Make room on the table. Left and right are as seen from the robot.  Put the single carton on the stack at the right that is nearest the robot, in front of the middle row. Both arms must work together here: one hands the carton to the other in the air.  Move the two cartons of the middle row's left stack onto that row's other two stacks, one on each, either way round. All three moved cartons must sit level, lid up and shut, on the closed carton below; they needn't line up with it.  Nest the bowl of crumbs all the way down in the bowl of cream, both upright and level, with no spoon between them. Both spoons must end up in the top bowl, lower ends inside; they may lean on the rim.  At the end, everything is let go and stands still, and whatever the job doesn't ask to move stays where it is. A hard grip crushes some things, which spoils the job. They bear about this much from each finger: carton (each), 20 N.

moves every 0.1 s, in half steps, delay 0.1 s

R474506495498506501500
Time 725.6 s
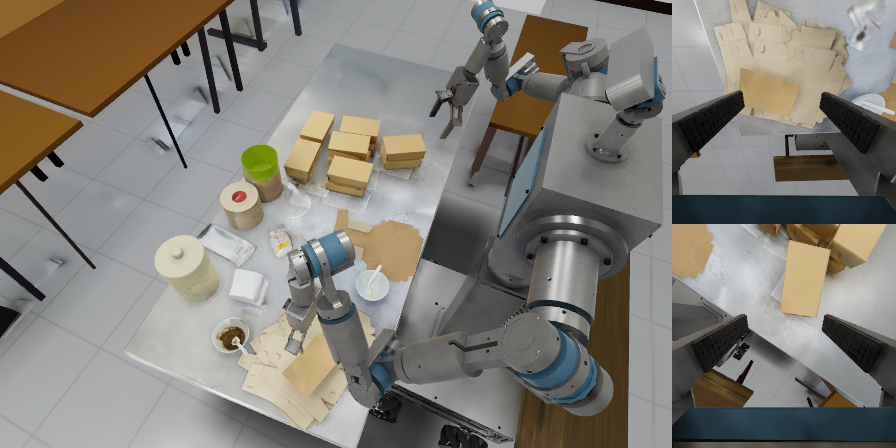C556 R583727494478597503477492597092e637702516 L484735321499600501544500590093e517705286

R447510488497510503500
R414516479495516505500
R388520476492522506500e450496485
R381522474492522506500e446496479
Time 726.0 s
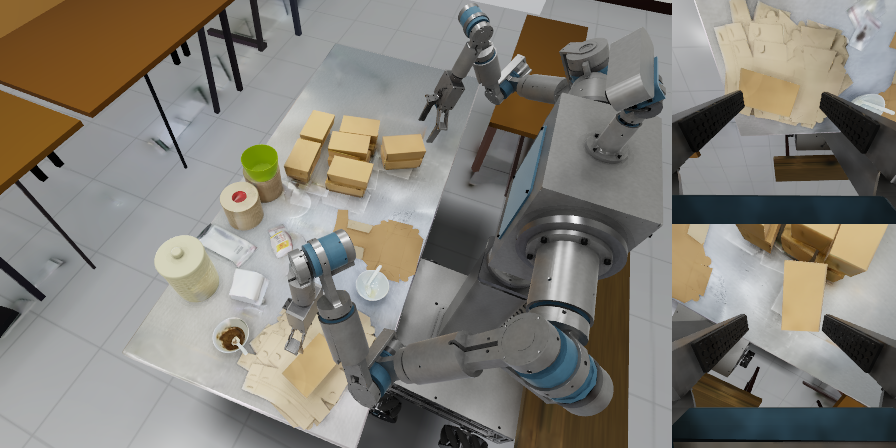C556 R570730492476597502488495599092e631703513 L484735321499600501544500590093e517705286

R379524474492522506500
R377524471490524506500
R379524472492524506500
R379522472492522506500
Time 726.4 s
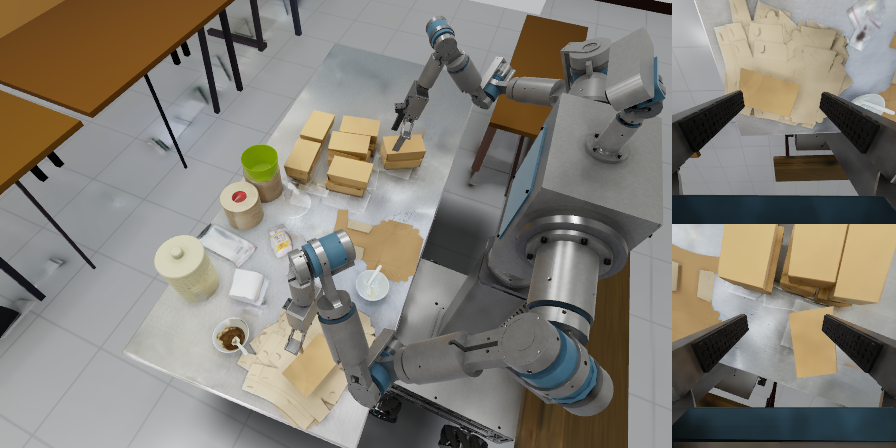C556 R544736487473596500507502600092e619703506 L484735321499600501544500590093e517705286

R379522472492522506500
R382524470492524506500e438498436
R386524470493522504500e439496432
R425534463495512503500
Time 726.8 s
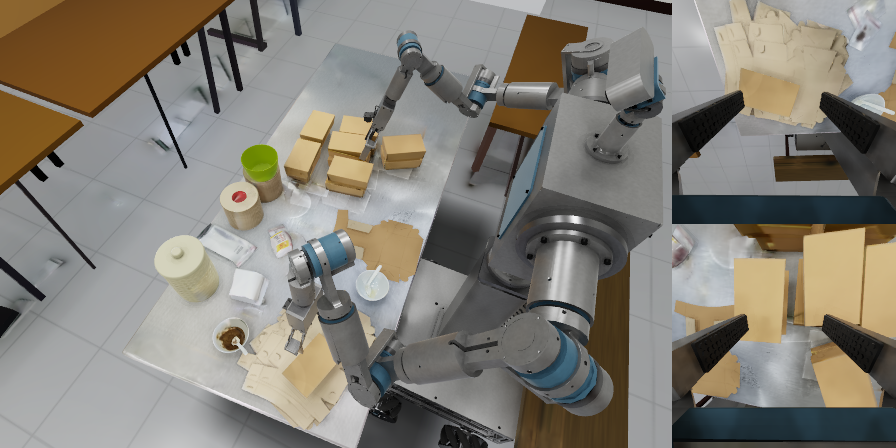C556 R519742481470595499525509596092e607703496 L484735321499600501544500590093e517705286

R461540459
R482530473
R492514483
R494508490e498512477
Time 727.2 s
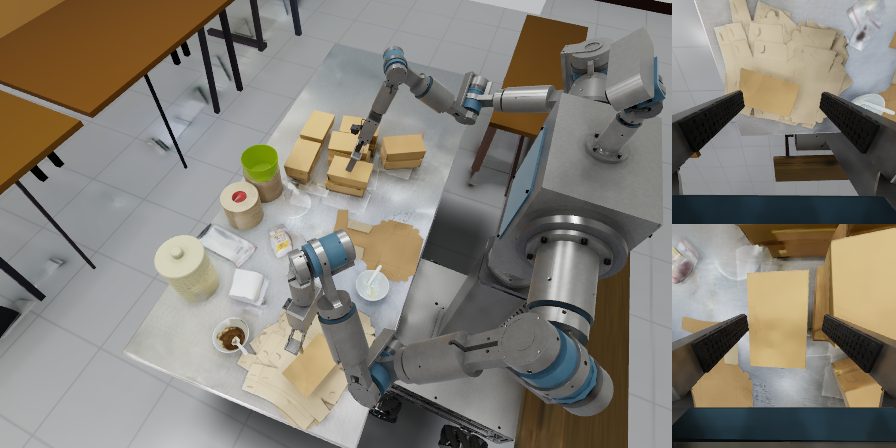C556 R512748475469595499528511595092e603704489 L484735321499600501544500590093e517705286

R494506492e498510477
R494502492
R494498498
R496496499
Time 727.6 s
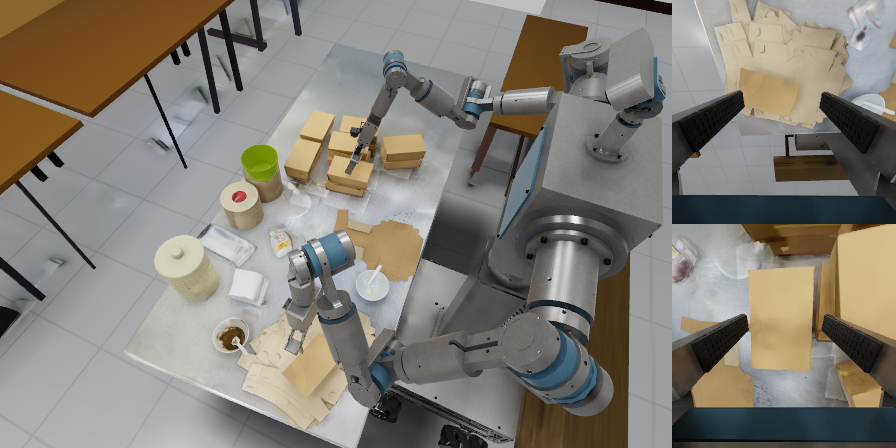C556 R511750474469595499529511595092e603705486 L484735321499600501544500590093e517705286

R496496499
R496498499
R496498499
hold
R497510495
R496520491
R497518487
R496512484
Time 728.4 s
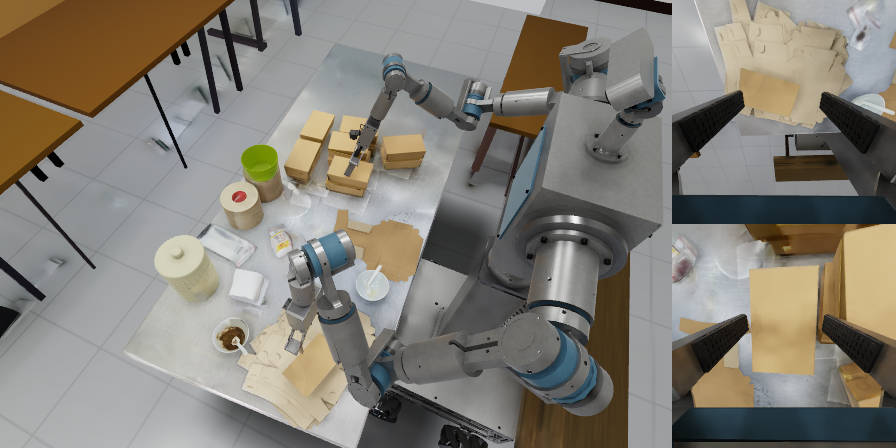C556 R510752472468595499528511595092e604706485 L484735321499600501544500590093e517705286

R497512489
R499514496e507512483
R500516500506502500500e501510480
R501518502511502497500
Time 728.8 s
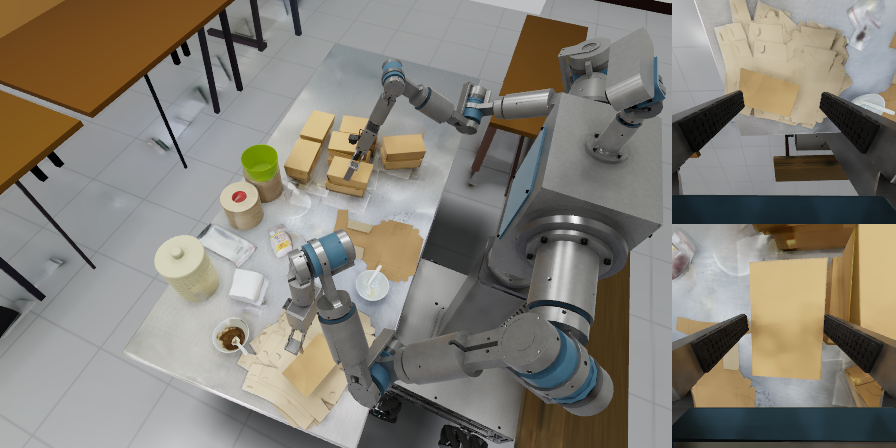C556 R510755471468595500529510595092e604708482 L484735321499600501544500590093e517705286

R501516502514500495500
R499516502513500497500
R499508502507498498495
R500502500502500499495
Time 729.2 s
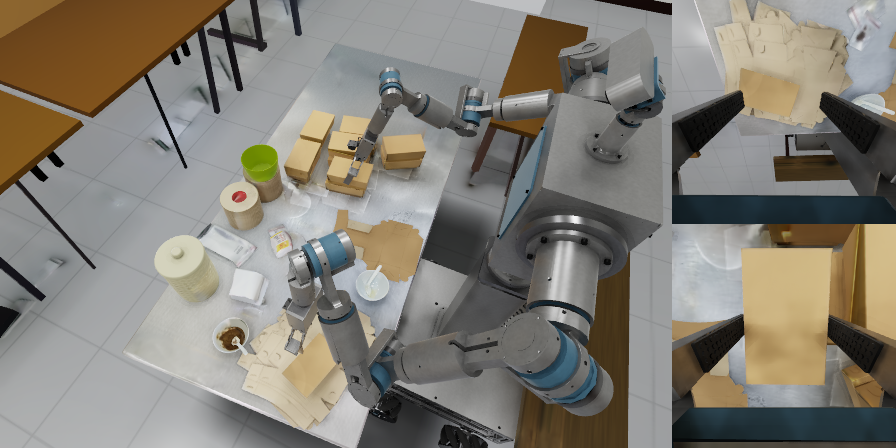C556 R510758471471595508529501596092e603708480 L484735321499600501544500590093e517705286

R500500500500500500494
hold
hold
hold
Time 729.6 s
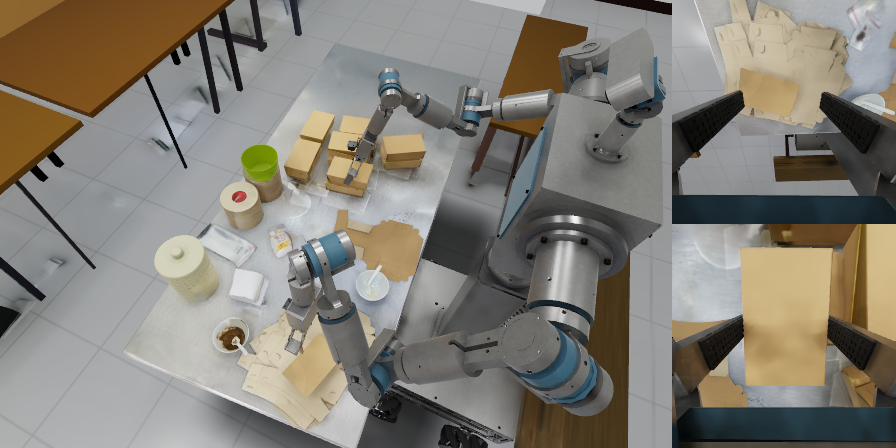C556 R510758471471595509529500596089e602707480 L484735321499600501544500590093e517705286

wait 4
R500472500500500500495
R500446500500500500507
R500418515
R504400530
R509420567
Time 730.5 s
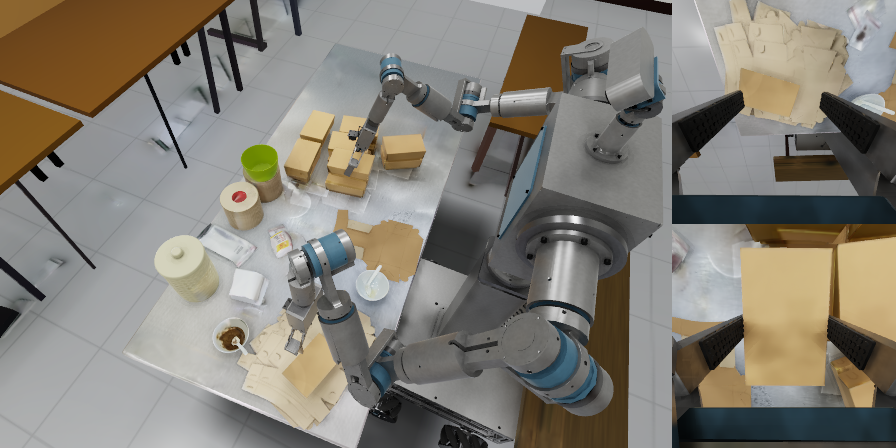C556 R511745473471595508529500596088e599703482 L484735321499600501544500590093e517705286

R517444598e504480538
R523474614e520494541
R522496620
R525502625
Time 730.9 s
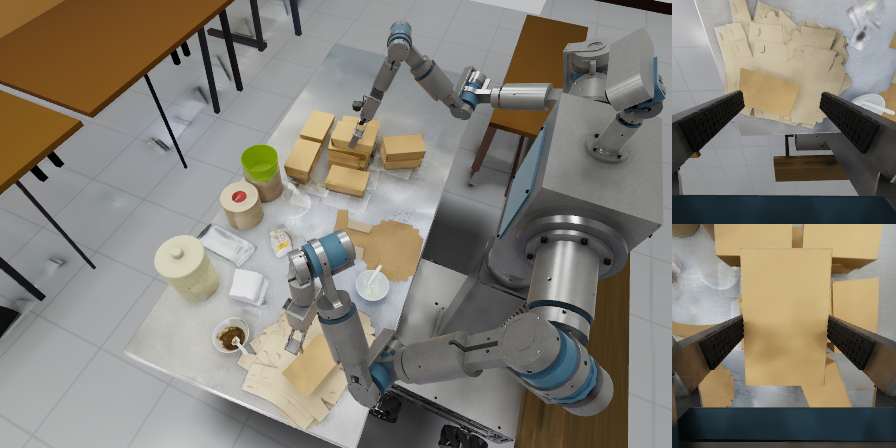C556 R514735494471595508528500596088e599698491 L484735321499600501544500590093e517705286

R525502625502504501500
R523504624
R522504620
R516524581
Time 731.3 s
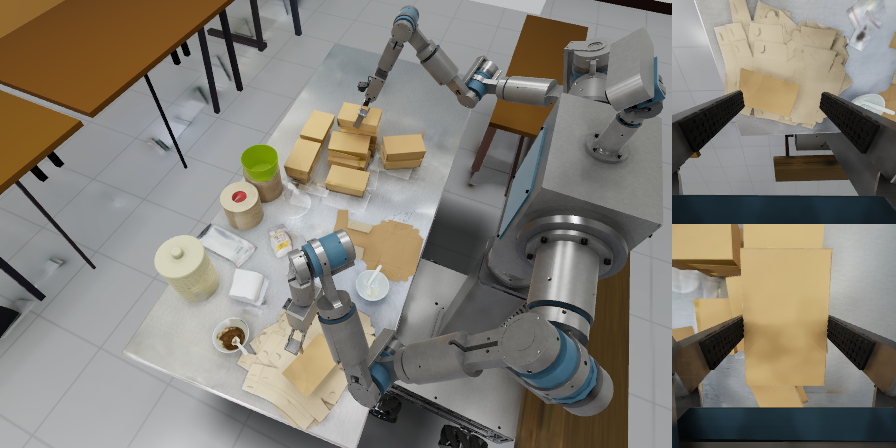C556 R519736520471595509529499596088e606696502 L484735321499600501544500590093e517705286

R508546541e518520496
R504540516e508522486
R502526501
R500514500
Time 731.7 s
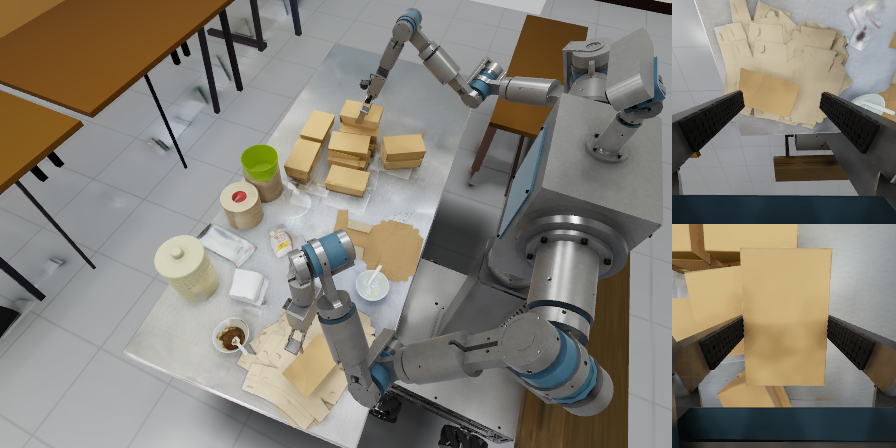C556 R521743529471595509530500595088e610698503 L484735321499600501544500590093e517705286

hold
hold
hold
R500500500500500500514
R500500500500500500506
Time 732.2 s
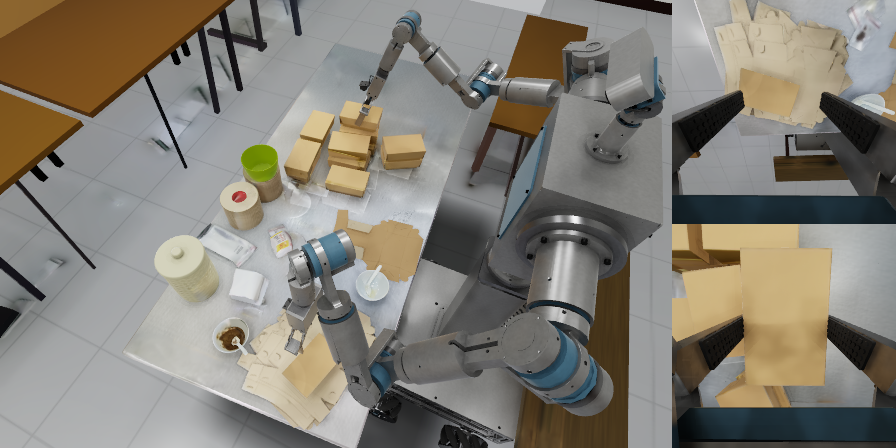C556 R521744529471595509530500596089e610699503 L484735321499600501544500590093e517705286

R500500500500500500505
hold
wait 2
R505482497
R511464497
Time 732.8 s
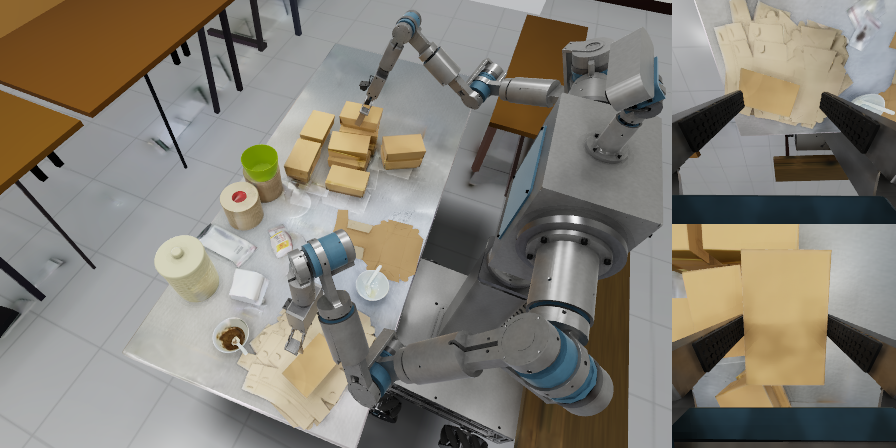C556 R521744529471595509529500596092e610698503 L484735321499600501544500590093e517705286

R514452495
R517444492
R508454455502500507500
R500468421507498512500
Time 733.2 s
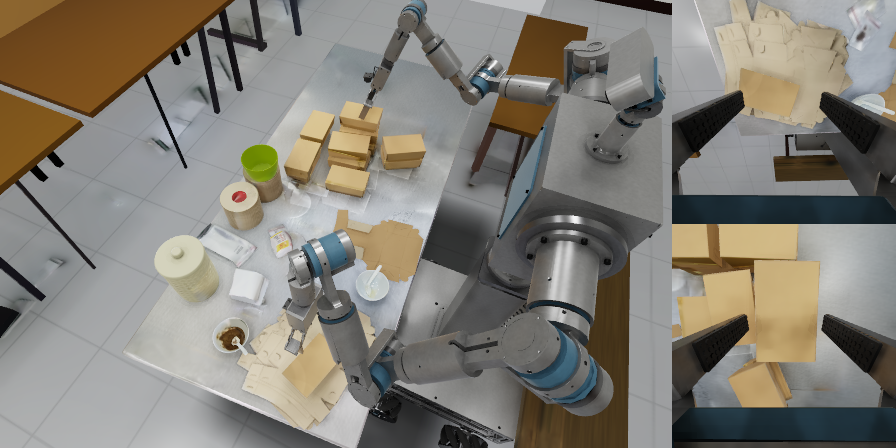C556 R524733526470595510530499595092e609697503 L484735321499600501544500590093e517705286

R492496398511496513500e507554444
R482514390512498518500e510562430
R481522383510498517500
R483524386510496515500
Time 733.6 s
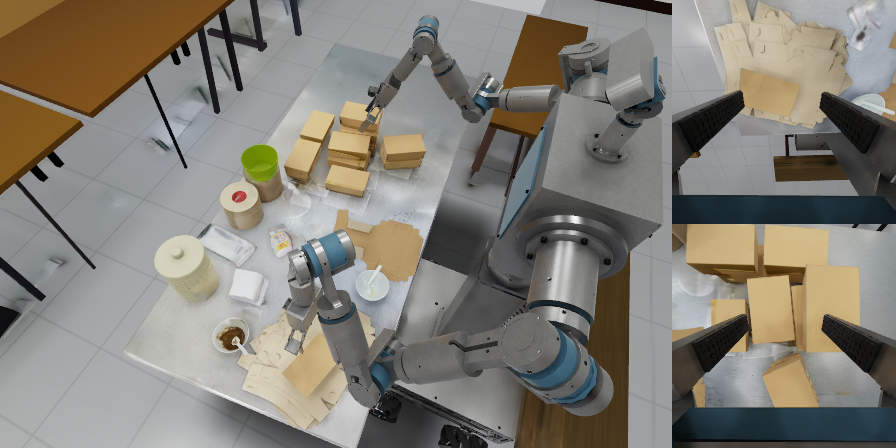C556 R521732505459589517529495596092e611707493 L484735321499600501544500590093e517705286

R480528387510496515500
R482534390511498513500
R485550394508498510500
R487562401506496508500
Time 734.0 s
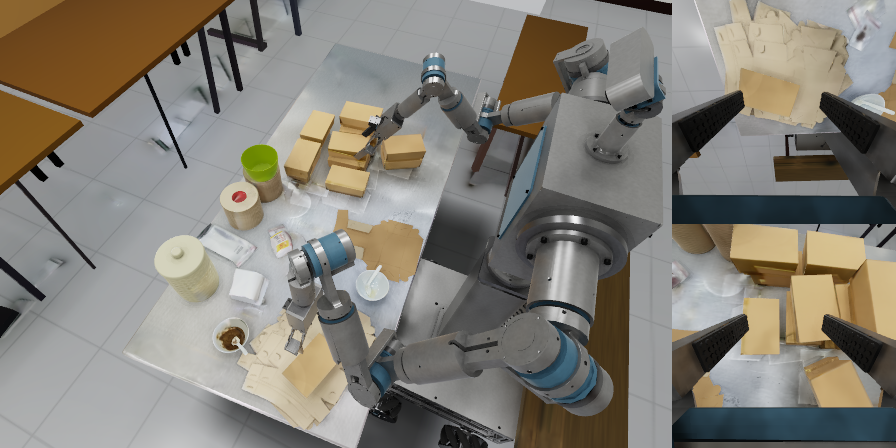C556 R517739481449583523528491595092e615717480 L484735321499600501544500590093e517705286

R491576419
R494586430
R500574475
R504558518
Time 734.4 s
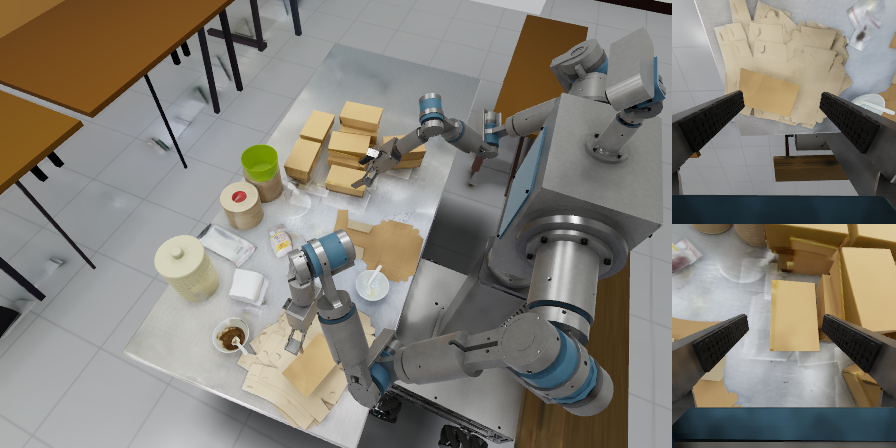C556 R515755465446581524527490596092e622724471 L484735321499600501544500590093e517705286

R504536524
R503518513
R502512509
R500506508
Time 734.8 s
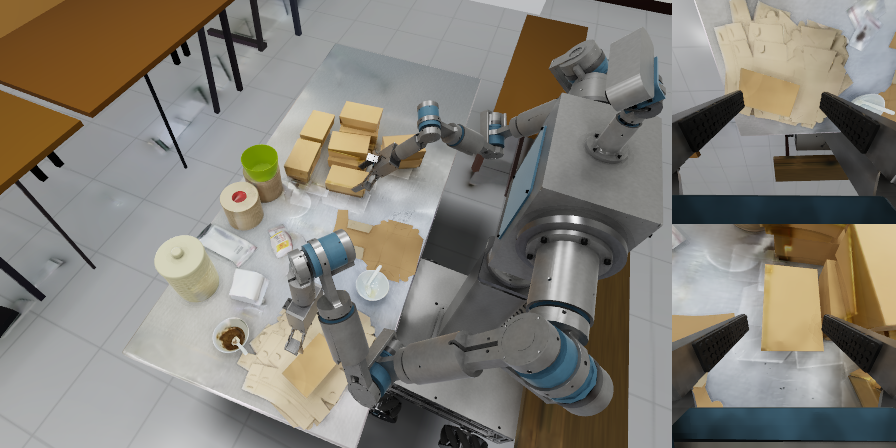C556 R515762468446581524527489596092e627725472 L484735321499600501544500590093e517705286

R501504504
R499502502
hold
hold
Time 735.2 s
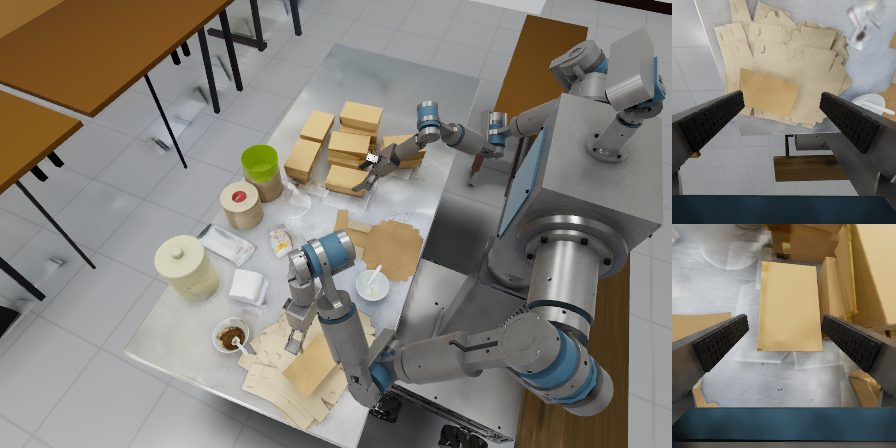C556 R516763469446581524527489596092e628726473 L484735321499600501544500590093e517705286

hold
R501506504499500502500
R499512510
R503514513
R504512516
R503514511
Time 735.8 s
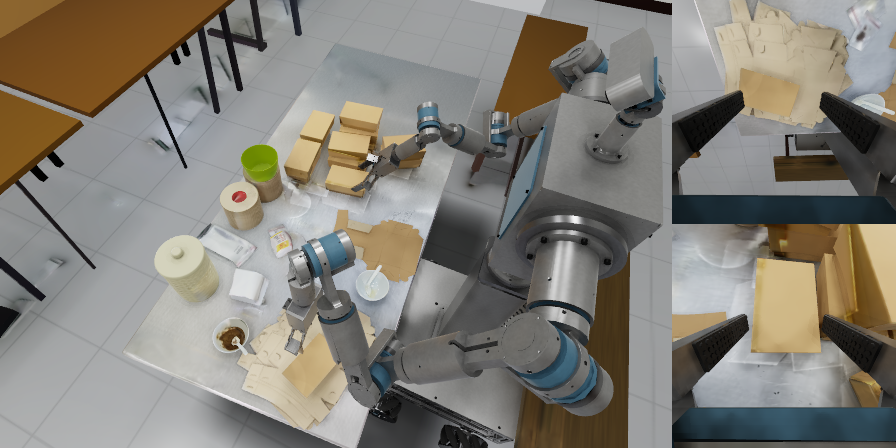C556 R516765471446580524527490596092e630726474 L484735321499600501544500590093e517705286

R499514504
R494514500493498502500
R492516500489498503500
R494518500487500503500
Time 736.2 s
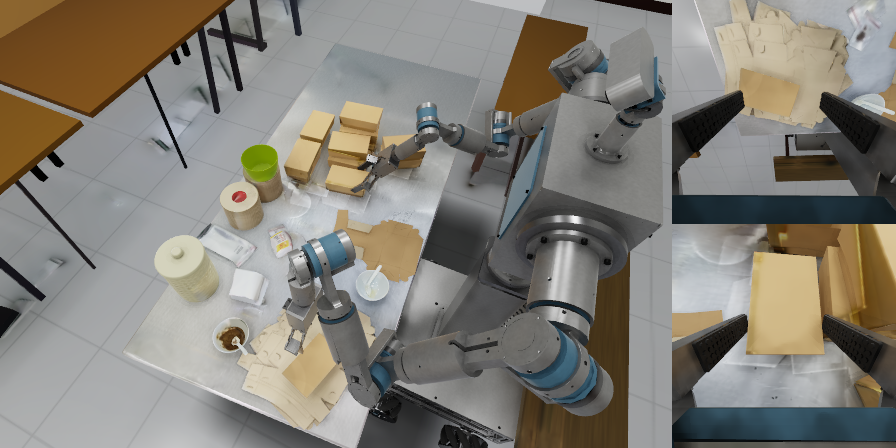C556 R515768472445581521526493596092e632727475 L484735321499600501544500590093e517705286

R492516500487500503500
R496508501493500502495
R500502500498500501495
R500502500500500500494
